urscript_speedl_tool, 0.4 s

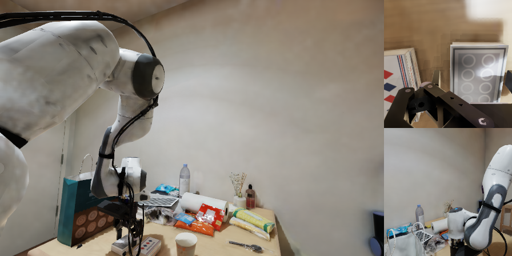R -258 429 677, 0 100 -1, -89 0 46, 84. Camera 450, 0 -8 100, 100 -3 0

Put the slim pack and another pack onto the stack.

speedl(in_tool([-0.001, 0.001, -0.004, 0.00, 0.01, 0.00]), a=5)
rq_move(128)
